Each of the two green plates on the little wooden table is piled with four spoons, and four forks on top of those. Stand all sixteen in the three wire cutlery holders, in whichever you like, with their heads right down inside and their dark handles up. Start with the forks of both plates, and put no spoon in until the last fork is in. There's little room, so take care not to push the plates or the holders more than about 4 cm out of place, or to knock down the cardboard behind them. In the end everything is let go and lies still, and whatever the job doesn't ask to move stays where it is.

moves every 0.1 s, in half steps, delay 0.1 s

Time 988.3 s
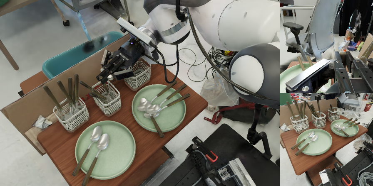C557 R466654358431515429428501569015e566589316

R499508494
R499504496
hold
hold
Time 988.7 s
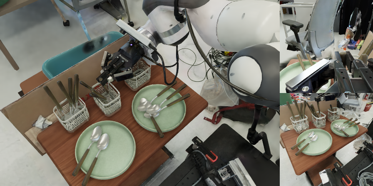C557 R466656358432516429428500569015e565589316

hold
R502496500
R501496498
R501496498
R501496498500500500516
R501496498500500500516
R502494500500500500516
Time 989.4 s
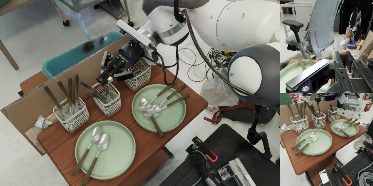C557 R466656358432516429428500569016e565589316

R502492501500500500514
R515468511501500498500
R525446521
R524434490511494487500
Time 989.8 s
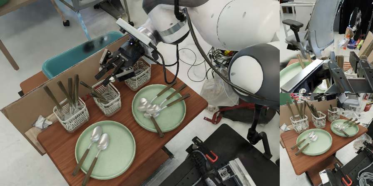C557 R466654358432517429428499569031e565587315

R520430454517490477500
R506448419524486470515
R495466399529484465515
R490488414524490470512
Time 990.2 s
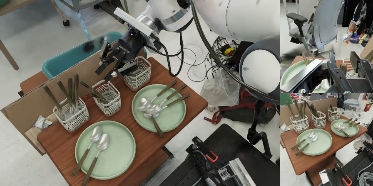C557 R468645354437529428424497565038e566576310

R490502412526490469500
R492510414528492471500
R496512431521494475500
R493512426525492476500
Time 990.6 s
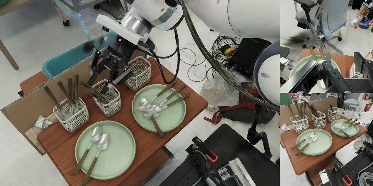C557 R466644341447547430419498559046e563563299

R492514422529490473500
R493514434523494476500
R487516427527492475500
R486522423529492477500
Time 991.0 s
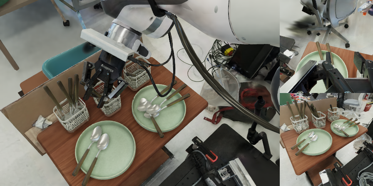C557 R464646331457562434416498554046e561555289

R489520437524494480500
R488524431528492479500
R487528427532492478500
R486524440527494482500
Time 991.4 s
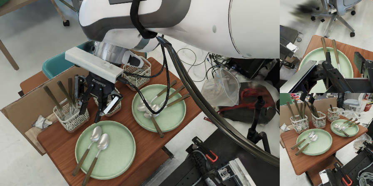C557 R463650321467575442412498548046e559549280

R482528430528492481500
R481534428532492480500
R484530440527494483500
R481534435529492483500
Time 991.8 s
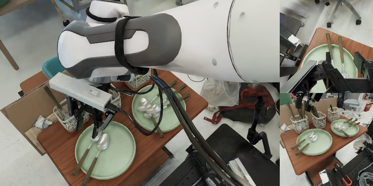C557 R461655311477585453409499542046e558546272

R480538431531492483500
R481532445527494485500
R480540439530492487500
R479546437534492486500
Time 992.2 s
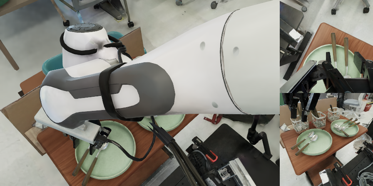C557 R460661302487593466407500536046e557544267

R480540449528494489500
R478546452526494490500
R481550463525494492500
R483552471525496492500
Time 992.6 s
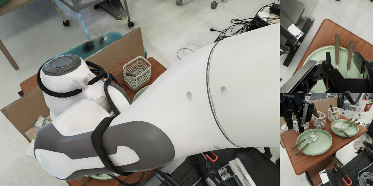C557 R459668295494598481405500530046e555543263

R480540478515498494500
R478538485510502498500
R476538493
R477540499504504499500
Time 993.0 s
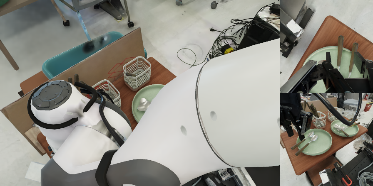C557 R459673292497599490404500527046e554543262

R477538497
R476536495
R476532495
R476532495
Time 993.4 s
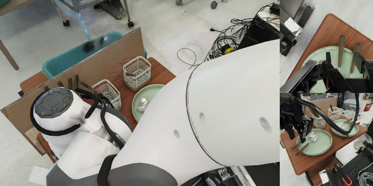C557 R459676292498600492404500527046e552544263

R476526495
R476526495
R474526496
R474522496
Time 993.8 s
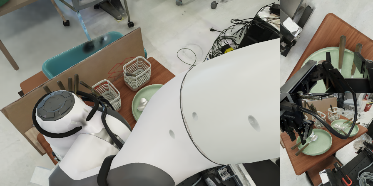C557 R459679292498600492404500527046e551545264

R476518493
R476514493
R476512495
R476512495
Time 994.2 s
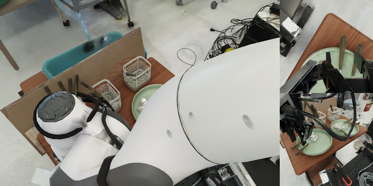C557 R459680292498600492404500527046e551546264

R476512495
R476510495
R479508499
R484504502
